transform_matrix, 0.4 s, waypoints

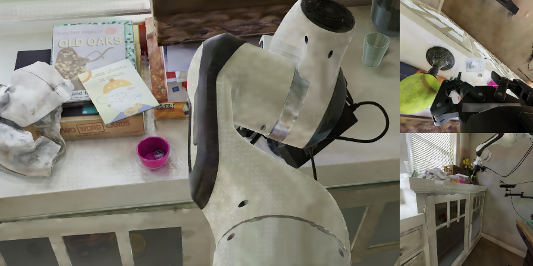R 634 -294 60, 27 13 -95, -39 92 1, 88. Camera 88 -14 770, 63 -23 -74, -34 -94 0
matrix: -0.880 -0.392 0.268 0.634 -0.371 0.920 0.126 -0.294 -0.296 0.012 -0.955 0.060; gripper: 0.088

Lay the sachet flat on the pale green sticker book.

matrix: -0.873 -0.399 0.281 0.623 -0.379 0.917 0.126 -0.288 -0.308 0.004 -0.951 0.055
